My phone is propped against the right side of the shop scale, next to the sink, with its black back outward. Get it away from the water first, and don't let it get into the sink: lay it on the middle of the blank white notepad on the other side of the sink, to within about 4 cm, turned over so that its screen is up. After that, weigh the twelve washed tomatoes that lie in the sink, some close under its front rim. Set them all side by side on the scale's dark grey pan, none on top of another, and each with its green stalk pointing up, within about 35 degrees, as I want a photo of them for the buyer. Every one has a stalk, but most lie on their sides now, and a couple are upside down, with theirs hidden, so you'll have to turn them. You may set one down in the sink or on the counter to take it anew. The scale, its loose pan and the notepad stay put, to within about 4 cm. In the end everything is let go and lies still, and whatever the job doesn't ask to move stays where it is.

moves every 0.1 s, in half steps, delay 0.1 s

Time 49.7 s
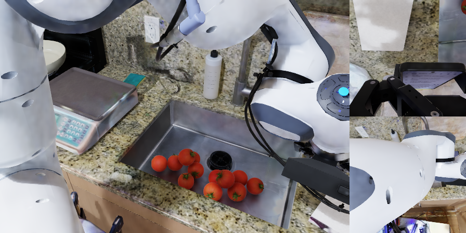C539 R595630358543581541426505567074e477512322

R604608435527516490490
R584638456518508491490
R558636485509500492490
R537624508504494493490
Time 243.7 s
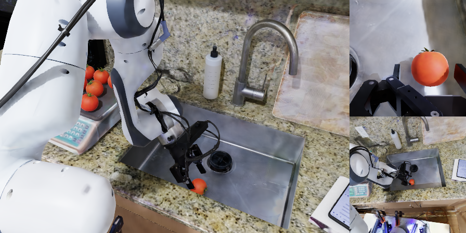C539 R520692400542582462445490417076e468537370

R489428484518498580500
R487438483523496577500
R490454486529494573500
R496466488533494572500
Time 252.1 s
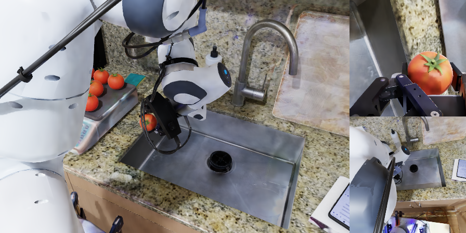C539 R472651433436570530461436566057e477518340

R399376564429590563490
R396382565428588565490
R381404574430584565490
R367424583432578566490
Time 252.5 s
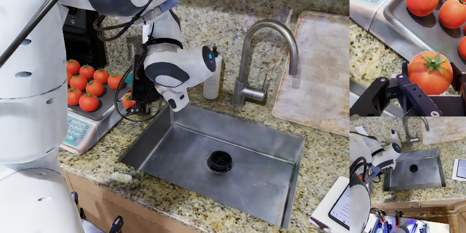C539 R458636442432563537513461591057e468513339

R384480571449558553490
R414530558465540537490
R453552541480524523490
R479556533490514518490
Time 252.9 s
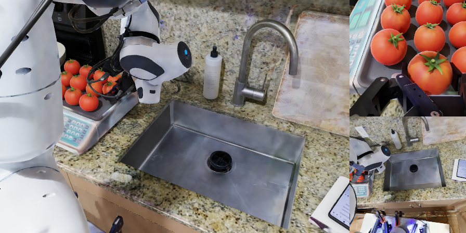C539 R443636448430559540539486591057e465513341

R492538531497510516490
R497520535500508513490
R498504537503506509490
R500502532504504508490
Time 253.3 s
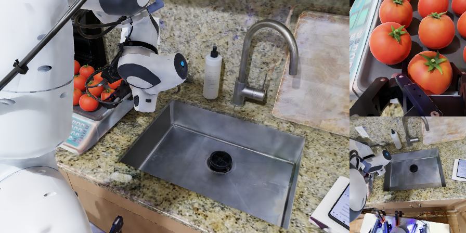C539 R442641448429558540542490590057e468516344

R501500530504504508490
R501500530504504506490
R501500530504504506490
R501500530504504506490
R501500528503504505490
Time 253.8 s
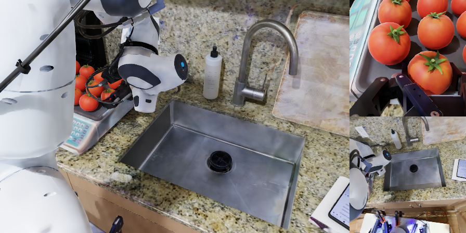C539 R442641449429557541543490590057e469516345

R501500523
R499500515
R497500508
hold
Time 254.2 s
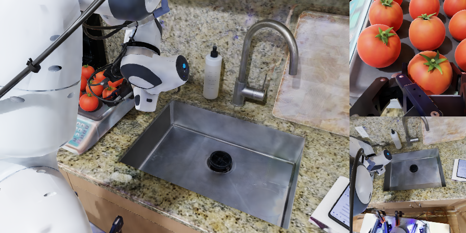C539 R442641452428555542544490589057e470517346

R497502497
R497500495
R497500495
R497500495
R497500495
R497500495
R497500495
R497500495
R497500495
R497500495500498500514
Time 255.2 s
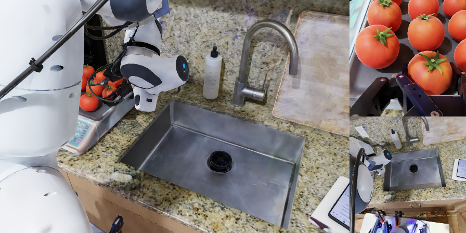C539 R442642453428555542544490589057e470518347

R499500496500500500510
R502494494500500500510
R504488493
R512458489
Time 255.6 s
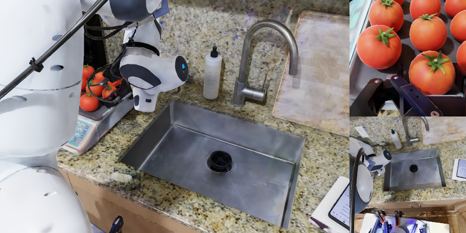C539 R441642452428555542544490589066e470517346

R518430483501500496500
R502386482506492481500
R482352477509486465500
R457342477511476442523
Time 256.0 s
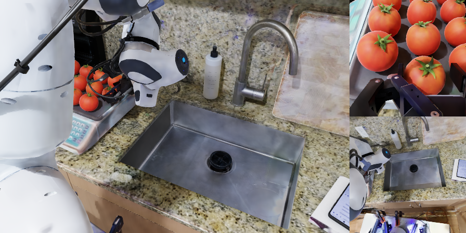C539 R443633453430558543541483590066e463514341

R435346474510470425523
R425360473509466416521
R428374476510464413511
R435384479508462412500
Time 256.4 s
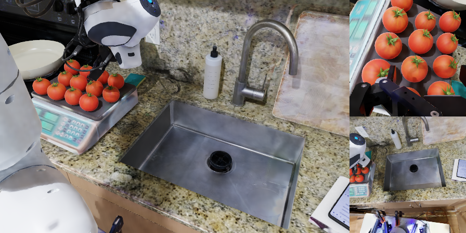C539 R428609453451580535509465593089e441507324

R446390486505460413500
R447390495502458417500
R447388501497456419500
R443390500490454423500
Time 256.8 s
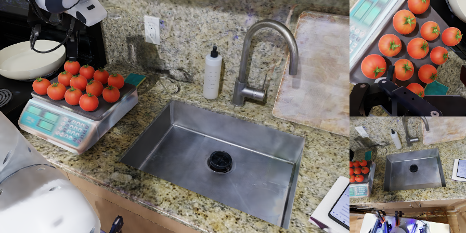C539 R416593451481594530470465589089e429507315

R445390501485454425500
R447402501483460436500
R447412501484468446500e503504549
R461444504486480466500e510502547
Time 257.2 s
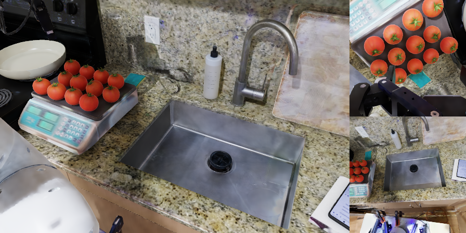C539 R405581449506597524444483581089e425508314

R477472505490490480500
R501488509492498491500
R518494510493502496500
R524492510494504498500
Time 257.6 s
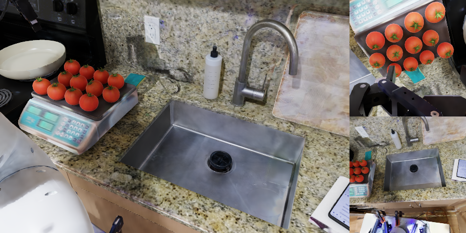C539 R399578449512597523438489577089e424508316

R524490510494506498500
R521488507495506496500
R519488506495506496500
R515490505
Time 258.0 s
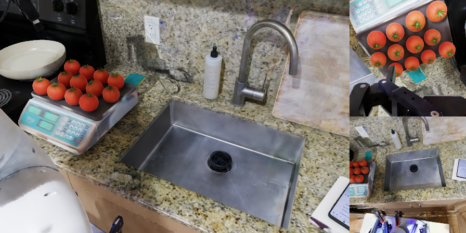C539 R401578449513597521439491579089e426508318

R509494505
R504498501
hold
hold
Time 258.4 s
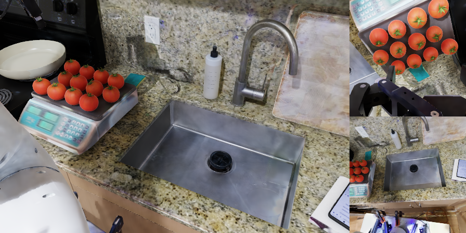C539 R402577450513597520440492579089e427508320

hold
hold
hold
hold
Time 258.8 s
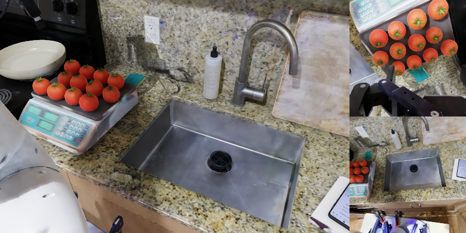C539 R402577450513597520440492579089e427508320

hold
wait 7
R504502499
R503502499
R502502501
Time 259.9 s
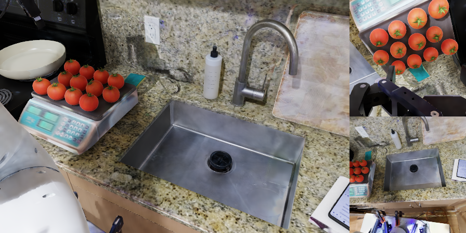C539 R402577450514597520440492579089e427508319

hold
hold
hold
hold
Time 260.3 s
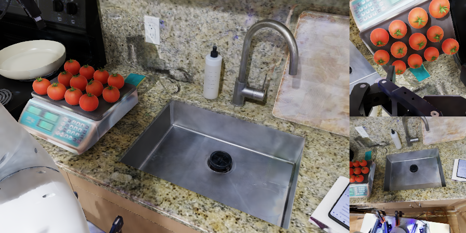C539 R402577450514597520440492580089e427508319

done
